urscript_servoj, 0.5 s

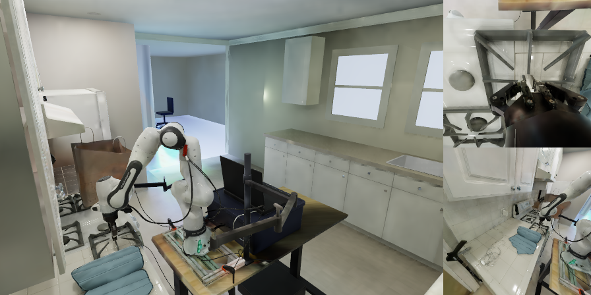R joints 18 0 -51 -150 -1 148 -28, 361 -226 33, -2 2 -100, 5 100 2, 18. Camera 604 1079 887, -57 -77 -28, -80 60 0
servoj([0.3211, -0.0076, -0.8863, -2.6117, -0.0124, 2.5829, -0.4934])
rq_move(204)

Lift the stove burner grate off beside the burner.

servoj([0.3224, 0.0912, -0.8663, -2.5764, 0.1258, 2.6363, -0.5805])
rq_move(179)
